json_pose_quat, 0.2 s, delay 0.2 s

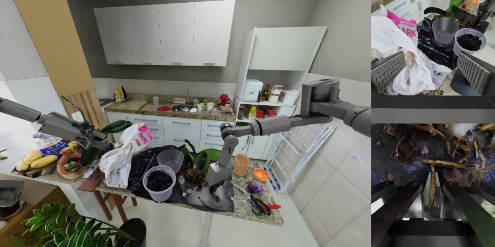R 444 -140 20, 13 6 -99, 44 -90 0, 6. L 508 346 261, 36 -61 -71, -86 -51 -1, 79. Base. Camera 51 -2 594, 88 -1 -47, -1 -100 1
{"right": {"position": [0.444, -0.140, 0.020], "rotation": [0.016, -0.972, -0.225, -0.071], "gripper": 0.006}, "left": {"position": [0.508, 0.346, 0.261], "rotation": [0.188, 0.801, -0.460, 0.335], "gripper": 0.079}, "base": [0.000, 0.000, 0.000]}

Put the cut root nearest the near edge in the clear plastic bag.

{"right": {"position": [0.438, -0.144, 0.030], "rotation": [0.015, -0.972, -0.225, -0.068], "gripper": 0.000}, "left": {"gripper": 0.081}}
